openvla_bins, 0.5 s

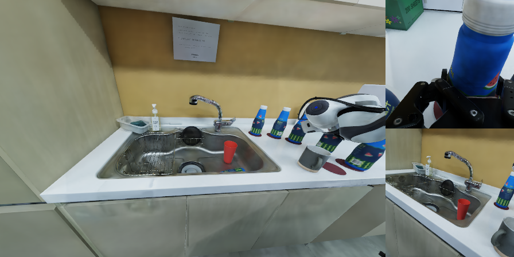R 800 37 606, 82 36 45, 28 43 -86, 66. Camera 379, 5 -90 -43

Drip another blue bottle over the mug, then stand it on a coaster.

127 135 131 127 129 128 76
